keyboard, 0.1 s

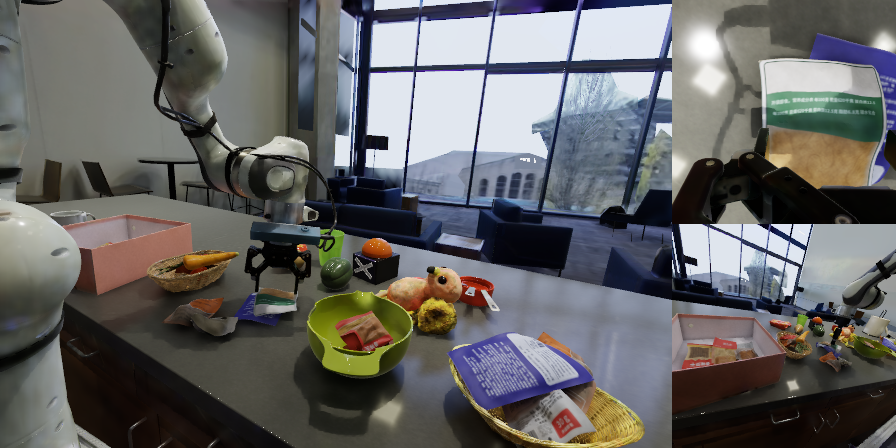R -125 336 700, -8 100 -4, -99 -9 -12, 85. Camera 382, 1 23 97, 100 -4 0

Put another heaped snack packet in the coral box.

> f2 x1
